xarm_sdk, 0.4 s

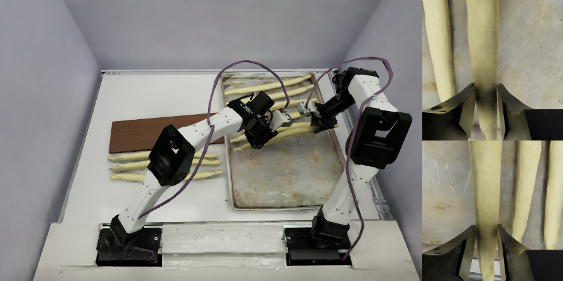R 383 -355 96, -7 45 -89, 98 18 1, 28. L 331 -144 74, 10 -55 -83, -95 -29 8, 27. Camera -109 45 859, 50 -1 -87, -1 -100 1
right.set_servo_cartesian([382.5, -354.9, 95.6, 179.3, -26.9, 100.4])
right.set_gripper_position(280)
left.set_servo_cartesian([331.0, -144.2, 74.0, 174.6, -33.9, -70.1])
left.set_gripper_position(276)

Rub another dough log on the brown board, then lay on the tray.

right.set_servo_cartesian([380.7, -354.9, 76.6, 182.2, -28.8, 97.0])
right.set_gripper_position(210)
left.set_servo_cartesian([339.3, -136.7, 73.1, 178.9, -32.5, -72.3])
left.set_gripper_position(201)
